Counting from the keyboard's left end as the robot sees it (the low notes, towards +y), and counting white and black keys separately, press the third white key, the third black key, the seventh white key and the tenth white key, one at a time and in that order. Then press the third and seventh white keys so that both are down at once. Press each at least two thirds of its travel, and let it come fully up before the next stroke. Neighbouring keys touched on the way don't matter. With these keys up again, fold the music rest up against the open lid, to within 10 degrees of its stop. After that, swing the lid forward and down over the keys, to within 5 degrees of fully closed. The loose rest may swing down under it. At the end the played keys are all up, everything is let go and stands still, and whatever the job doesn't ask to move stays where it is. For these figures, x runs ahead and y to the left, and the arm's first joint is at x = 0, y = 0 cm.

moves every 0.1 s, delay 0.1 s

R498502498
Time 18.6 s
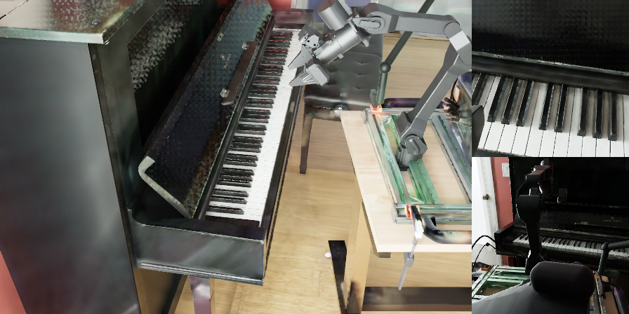C537 R531660549423564504505499600086

R491507493498500497500
R482515486496501494500
R473524479495502491500
R469533471495502489500
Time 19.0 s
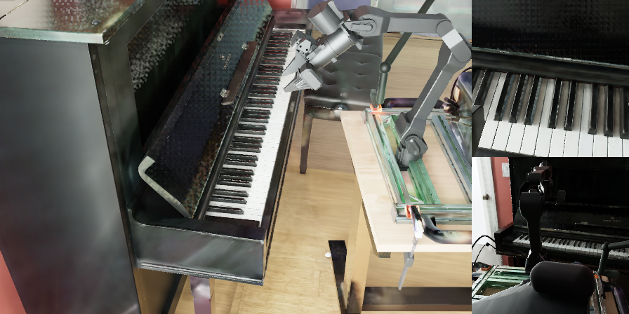C537 R526665546427568503506502600086

R466541463495503488500
R467548457496504487500
R469553453497504486500
R475558450499504486500
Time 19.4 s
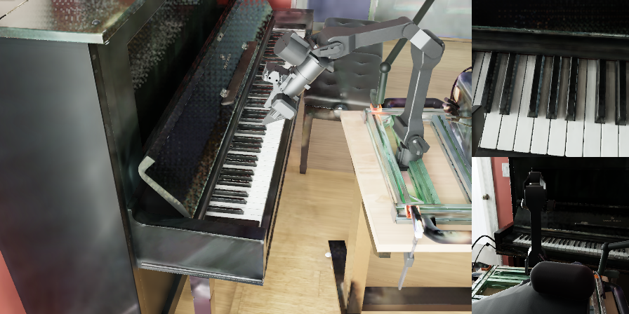C537 R512685528442582501512507599086

R481560448500504488500
R487559450501504490500
R493555455502504491500
R498547463503503492500
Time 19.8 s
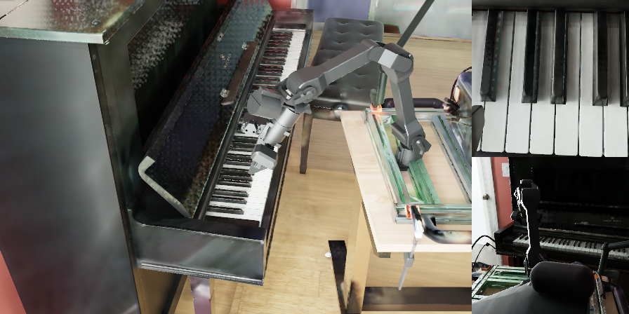C537 R506709509456590506518503598086

R500536472503502495500
R501522484502501497500
R500508494
hold
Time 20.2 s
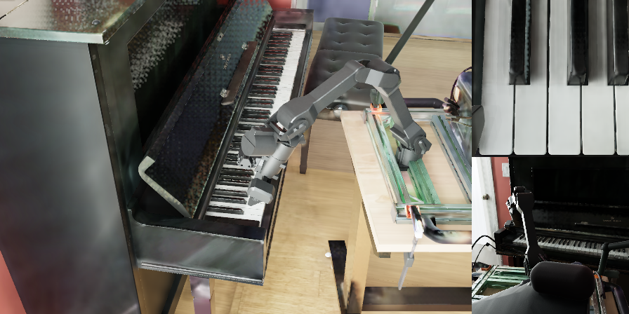C537 R507720501461592509520498598086

hold
hold
hold
R500503500500500500460
R501507500500500500460
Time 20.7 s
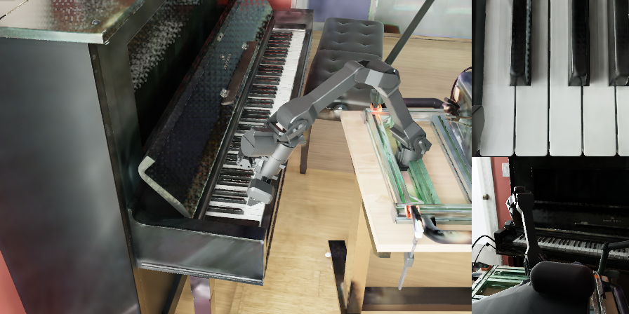C537 R507720501461592509520498598079

R501509500500500500460
R501510500500500500460
R500510500500500500471
R501510500500500500483
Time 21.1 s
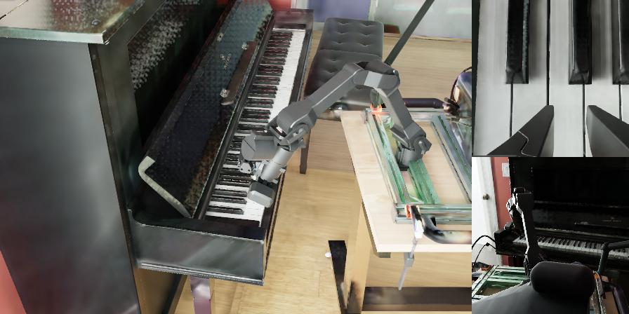C537 R507723501461592509520498598008

R501509500
R501509500
R501510500
R501510500
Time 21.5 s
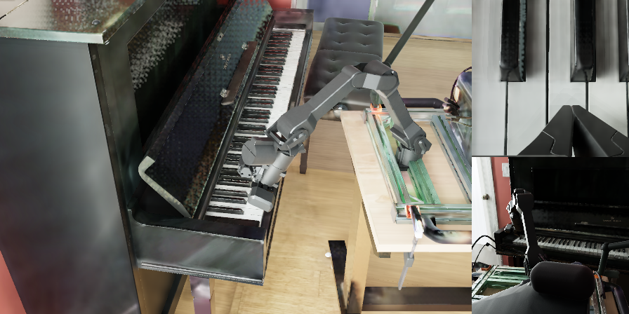C537 R507727502461592509520498598000

R500512500
R500514499
R500513500
R500510499
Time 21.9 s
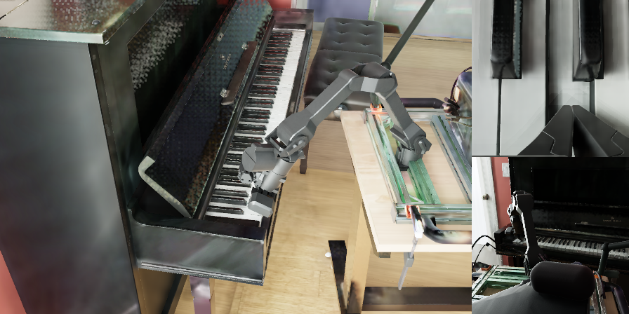C537 R507731502461592509520498598000

R501504500
R501503500
R501498500
R501491500
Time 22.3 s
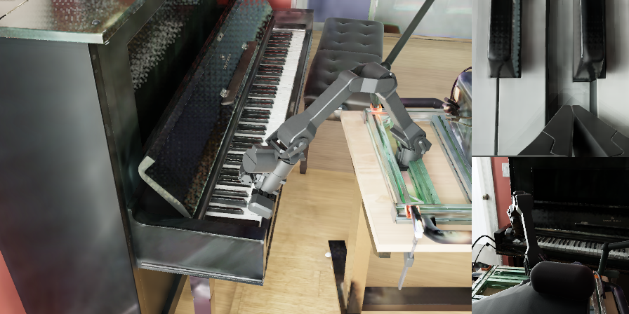C537 R507732502460591510520498598000

R500487500
R499486502
R497486503
R497486505
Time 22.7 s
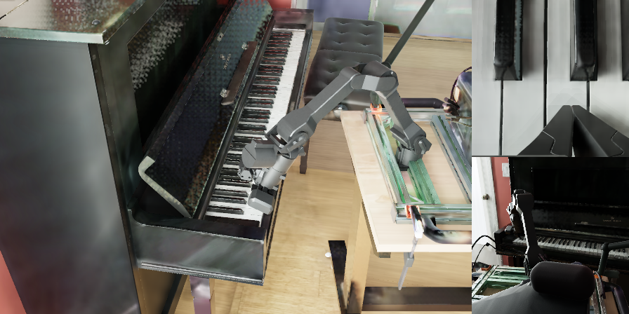C537 R507727502461592510520498598000

R498488504
R496493507
R494498510
R492498512
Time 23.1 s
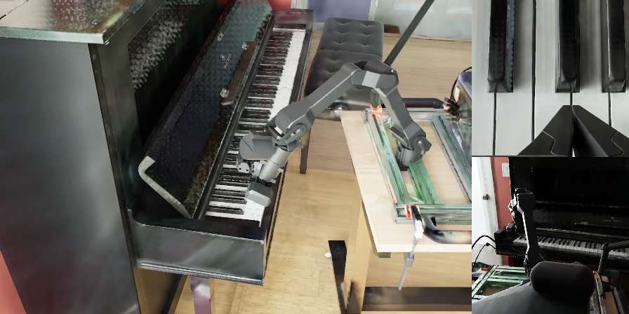C537 R505724505461592510520498598000

R492498512
R493501511
R493504511
R493505511
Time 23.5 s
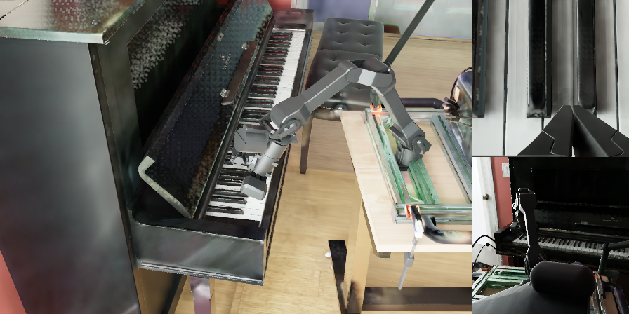C537 R503724510461592510520498598000

R495504509
R498508505
R500513500
R500512499
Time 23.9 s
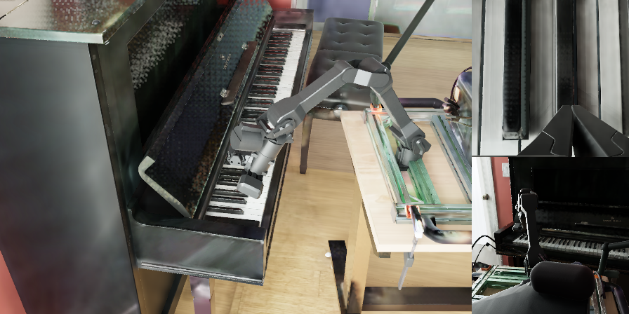C537 R501727513461592509521499598000

R500510499
R501506500
R501503500
R500497500
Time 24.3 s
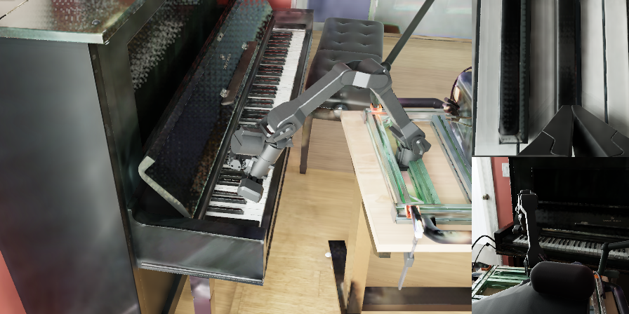C537 R501729513461591509520499598000

R500491500
R500487500
R504489503
R508494508
